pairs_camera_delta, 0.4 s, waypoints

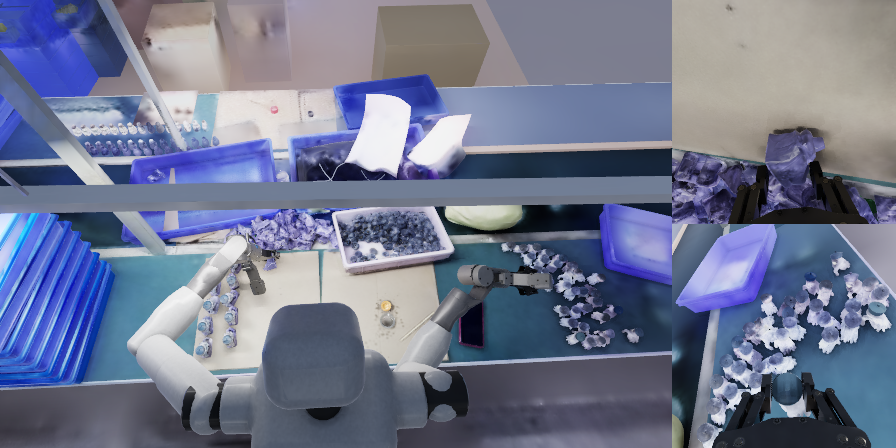R 625 179 1136, 91 13 39, -6 98 -18, 28. L -235 121 1322, 22 19 96, -96 20 18, 41. Camera 1209, 0 -53 -85

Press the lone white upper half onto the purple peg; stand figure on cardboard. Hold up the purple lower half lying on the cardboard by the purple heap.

R: position x=+0 y=+0 z=-1 rotation rx=+0.0 ry=+0.1 rz=+0.0 grip=-28 | L: position x=+0 y=-2 z=+1 grip=-41
